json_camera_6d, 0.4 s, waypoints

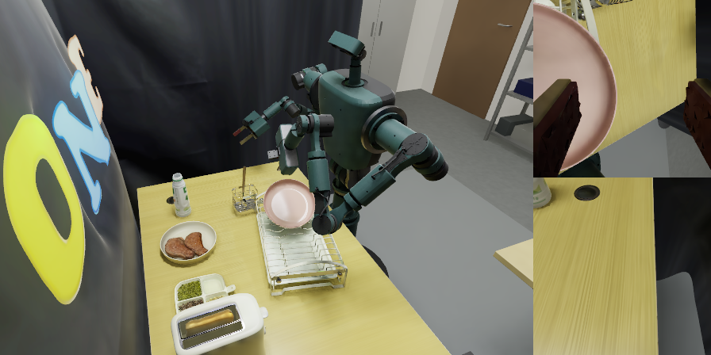R -132 -190 1623, -78 63 0, -40 -50 77, 86. L 46 -55 1236, -20 35 91, -13 -93 33, 39. Camera 962, 0 -83 -56
{"right": {"position": [-0.132, -0.190, 1.623], "rotation": [-0.480, -0.602, -0.638, -0.400, -0.497, 0.770], "gripper": 0.086}, "left": {"position": [0.046, -0.055, 1.236], "rotation": [-0.971, 0.050, -0.235, -0.128, -0.935, 0.331], "gripper": 0.039}}

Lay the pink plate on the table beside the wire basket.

{"right": {"position": [-0.132, -0.189, 1.625], "rotation": [-0.477, -0.601, -0.641, -0.403, -0.499, 0.767], "gripper": 0.086}, "left": {"position": [0.054, -0.003, 1.244], "rotation": [-0.986, -0.084, -0.141, -0.034, -0.739, 0.673], "gripper": 0.072}}
